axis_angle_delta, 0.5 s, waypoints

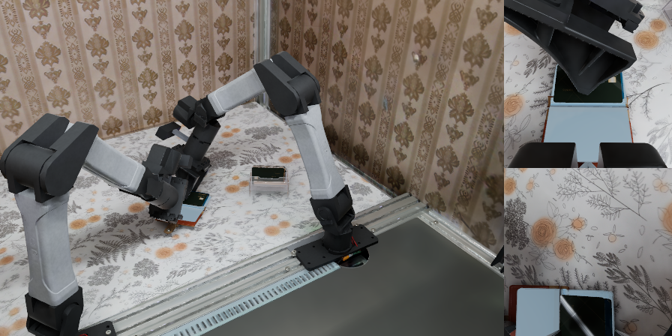R 337 -81 25, 9 51 -86, 69 -65 -31, 56. L 252 -5 14, 51 -46 -73, -67 -74 0, 0. Camera -630 252 762, 74 -39 -55, -47 -88 0

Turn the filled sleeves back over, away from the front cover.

right position: 0.0 0.0 0.2; rotation: 0.43 -0.86 -0.26 0.2; gripper: 5.5
left position: -0.2 0.2 -0.4; rotation: 0.72 0.68 -0.12 1.3
